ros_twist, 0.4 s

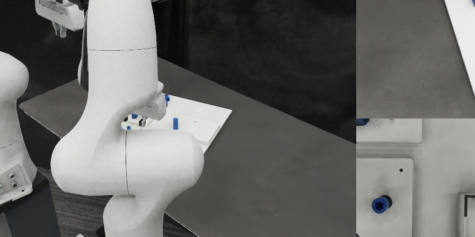R 343 119 87, 0 3 -100, 30 -95 -3, 45. L 325 400 290, -5 1 -100, -2 -100 -1, 0. Camera -382 -705 840, 62 55 -57, 66 -75 0

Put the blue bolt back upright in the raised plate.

right_twist: {linear: {x: -0.010, y: 0.034, z: 0.002}, angular: {x: -0.01, y: 0.00, z: 0.00}}
right_gripper: {position: 0.032}
left_twist: {linear: {x: 0.000, y: 0.000, z: 0.000}, angular: {x: 0.00, y: 0.00, z: 0.00}}
left_gripper: {position: 0.000}
